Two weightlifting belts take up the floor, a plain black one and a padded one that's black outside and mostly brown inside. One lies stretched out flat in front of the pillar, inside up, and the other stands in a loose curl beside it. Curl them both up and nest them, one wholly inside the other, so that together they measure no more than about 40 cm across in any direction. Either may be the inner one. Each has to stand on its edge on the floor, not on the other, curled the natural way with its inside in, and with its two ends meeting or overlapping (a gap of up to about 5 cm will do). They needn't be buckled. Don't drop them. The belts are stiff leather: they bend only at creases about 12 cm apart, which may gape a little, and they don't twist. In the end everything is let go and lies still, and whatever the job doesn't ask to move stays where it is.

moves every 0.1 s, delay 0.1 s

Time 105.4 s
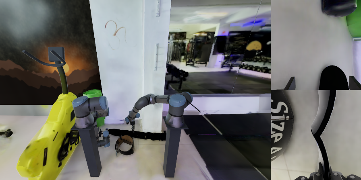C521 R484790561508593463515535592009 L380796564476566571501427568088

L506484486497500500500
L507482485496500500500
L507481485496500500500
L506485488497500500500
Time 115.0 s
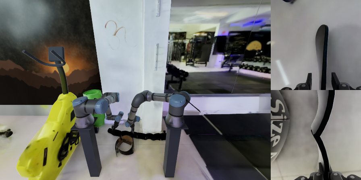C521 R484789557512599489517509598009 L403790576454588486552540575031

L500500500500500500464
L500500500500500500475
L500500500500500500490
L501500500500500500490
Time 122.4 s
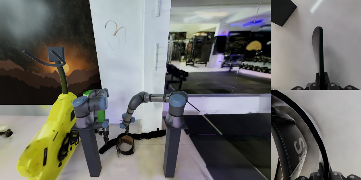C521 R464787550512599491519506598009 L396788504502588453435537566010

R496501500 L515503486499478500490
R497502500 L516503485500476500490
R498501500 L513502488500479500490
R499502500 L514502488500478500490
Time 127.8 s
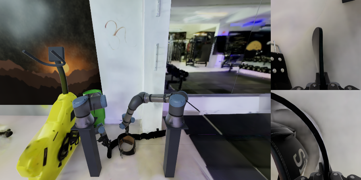C521 R464788550511599491519506598009 L407789493533588465407538506010

L492500504501511500490
L492500505501511500490
L492500505500511501490
L493500505500510501490
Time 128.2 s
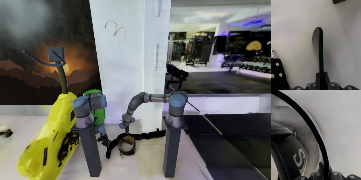C521 R464788550511599491519506598009 L405789493531588463408538513010

L493500504500510501490
L494500504500508501490
L494500504500508501490
L494500504501508501490
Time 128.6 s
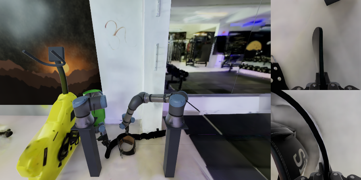C521 R464788549511599491519506598009 L404789493528588461410538520010

L494500504501509501490
L494501504501509501490
L494500504500509500490
L494500504500509500490
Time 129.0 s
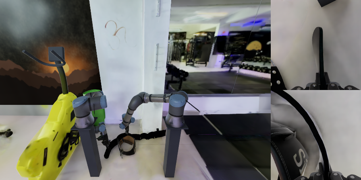C521 R464788549511599491519506598009 L403789494525588459411537526010

L494500504500509500490
L494500504500509501490
L495500504500506501490
L496500503500504501490
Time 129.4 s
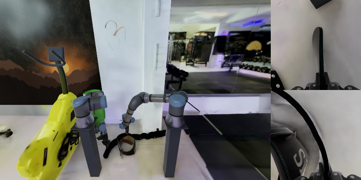C521 R464788549511599491519506598009 L403789494523588458413538532010

L497500503
L497500503
L497500503
L498500502
L498500502
L498500502
L502500498501495501490
L507500494501489501490
L507500494501489501490
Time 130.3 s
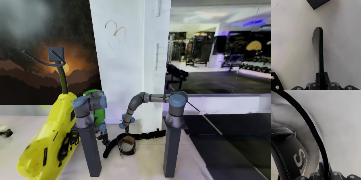C521 R464788549511599491519506598009 L402789494522588458413537532010

L512501491500485500490
L514501490500482500490
L512501491500485500490
L514500490500483500490
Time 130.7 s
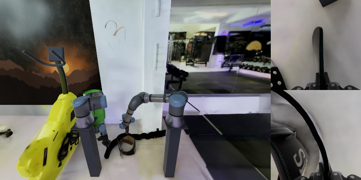C521 R464788549511599491519506598009 L406789492528588462409537519010

L516500489500481500490
L513500491500484500490
L514500491500483501490
L515500492500483501490
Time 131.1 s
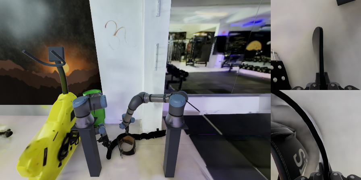C521 R464788549511599491519506598009 L409789490534588466408538506010

L514500493499484501490
L514500495499482500490
L515500497500481500490
L514500498500480500490
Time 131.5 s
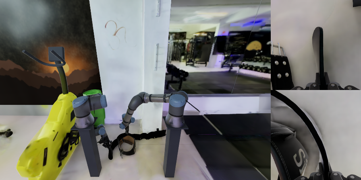C521 R464788550511599491519506598009 L413789488538588471408537492010

L513500501500479500490
L511500504500479500490
L506501507500483500490
L501501508500488500490
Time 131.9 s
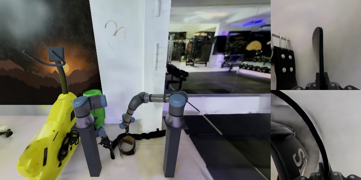C521 R464788550511599491519506598009 L416789488542588477410537478010

L498501508500493501490
L496501508500496501490
L495501508
L494501508
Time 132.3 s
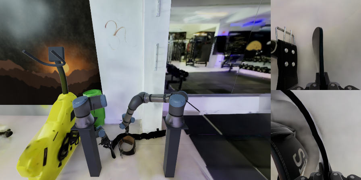C521 R464788550511599491519506598009 L416789489543588479411537473010

L494500508
L494500508
L494500508501499500490
L495500508
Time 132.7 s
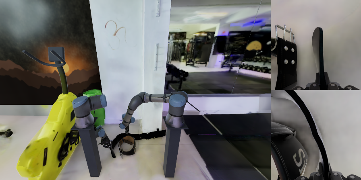C521 R464788550511599491519507598009 L415789490543588480411537472010

L495501508
L496501508
L496501508
L496500508
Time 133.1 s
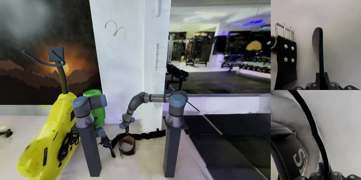C521 R464788550511599491519506598009 L414789491544588480412538472010

L495500508500499501490
L495500508
L495500508
L495500507
